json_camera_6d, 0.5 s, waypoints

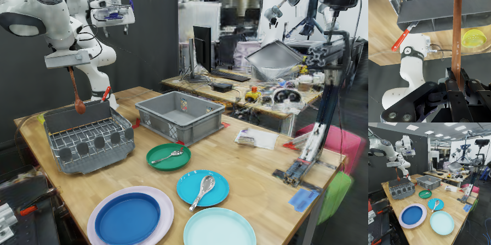R -459 -221 906, -27 36 89, -90 23 -36, 12. Camera 540, -5 -90 -43
{"arm": {"position": [-0.459, -0.221, 0.906], "rotation": [0.331, 0.907, -0.262, -0.904, 0.226, -0.362], "gripper": 0.012}}

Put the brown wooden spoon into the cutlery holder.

{"arm": {"position": [-0.644, -0.234, 0.965], "rotation": [0.481, 0.856, 0.188, -0.514, 0.449, -0.731], "gripper": 0.000}}
